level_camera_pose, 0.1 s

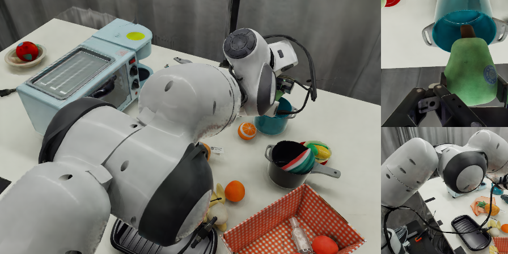R 244 612 772, 43 74 52, -81 6 58, 59. Camera 790, 0 71 70, 100 0 0
R561653443543574552419506558059

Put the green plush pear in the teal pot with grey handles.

R564655446544572553421502562019
